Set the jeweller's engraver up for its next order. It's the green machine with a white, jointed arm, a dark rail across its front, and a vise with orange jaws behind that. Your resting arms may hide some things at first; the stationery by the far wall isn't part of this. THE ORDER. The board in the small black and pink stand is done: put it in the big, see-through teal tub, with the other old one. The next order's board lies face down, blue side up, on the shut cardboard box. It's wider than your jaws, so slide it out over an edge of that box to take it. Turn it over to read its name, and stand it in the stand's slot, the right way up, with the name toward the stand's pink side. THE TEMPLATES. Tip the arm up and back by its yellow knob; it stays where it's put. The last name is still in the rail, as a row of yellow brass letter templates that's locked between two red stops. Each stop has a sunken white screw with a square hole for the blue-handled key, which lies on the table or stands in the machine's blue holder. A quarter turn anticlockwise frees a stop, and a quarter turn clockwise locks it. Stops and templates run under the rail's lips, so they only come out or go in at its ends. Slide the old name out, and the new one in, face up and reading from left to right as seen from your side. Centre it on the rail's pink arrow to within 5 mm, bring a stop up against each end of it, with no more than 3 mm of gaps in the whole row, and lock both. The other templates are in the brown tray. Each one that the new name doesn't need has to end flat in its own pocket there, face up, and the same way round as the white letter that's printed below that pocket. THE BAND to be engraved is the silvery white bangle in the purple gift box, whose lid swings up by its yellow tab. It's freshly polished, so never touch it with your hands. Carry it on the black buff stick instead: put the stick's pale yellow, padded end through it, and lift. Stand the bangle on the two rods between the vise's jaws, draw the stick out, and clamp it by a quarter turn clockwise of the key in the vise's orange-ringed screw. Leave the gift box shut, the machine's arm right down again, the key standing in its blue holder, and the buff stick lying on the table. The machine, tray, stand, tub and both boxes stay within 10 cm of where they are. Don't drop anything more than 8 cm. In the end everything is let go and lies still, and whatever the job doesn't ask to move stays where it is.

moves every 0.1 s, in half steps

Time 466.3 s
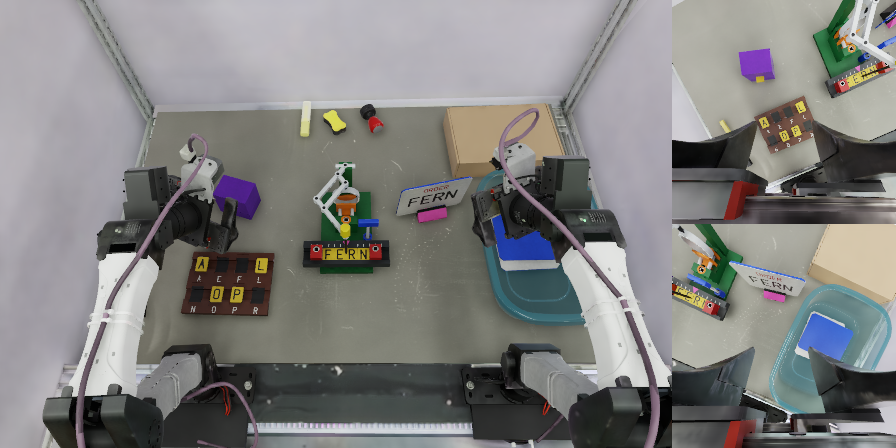C561 R573691359470571564591500542089 L439691358530571564591500458090

hold
hold
hold
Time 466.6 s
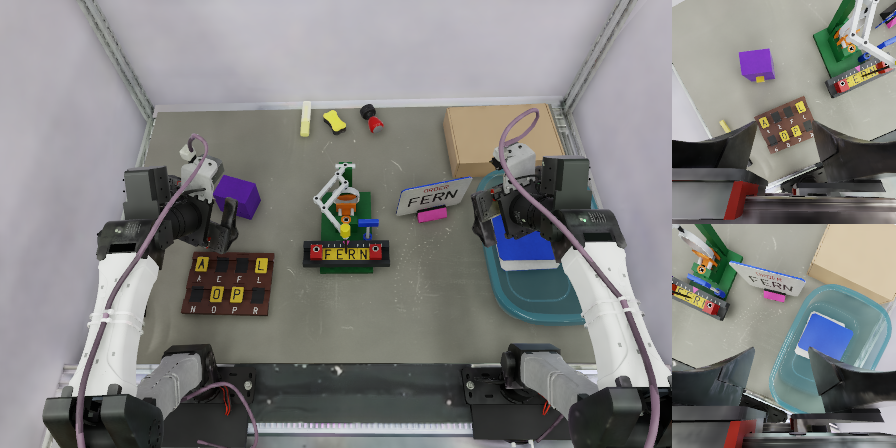C561 R573691359470571564591500542089 L439691358530571564591500458090

done
